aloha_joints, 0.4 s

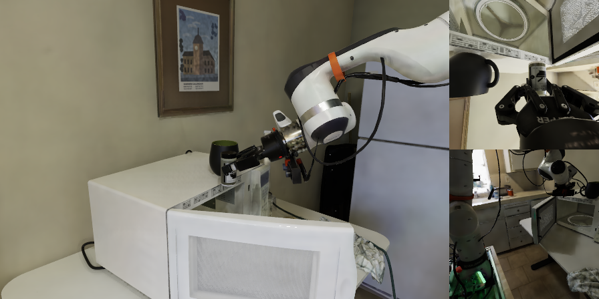R joints 7 12 6 -111 103 158 -117, 732 181 384, 71 55 -43, -61 79 1, 43. Camera 240 738 602, 65 -72 -22, -74 -67 1
[0.124, 0.211, 0.096, -1.934, 1.797, 2.754, -2.048, 0.49]

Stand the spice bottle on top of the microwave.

[0.139, 0.227, 0.106, -1.894, 1.788, 2.790, -2.027, 0.04]
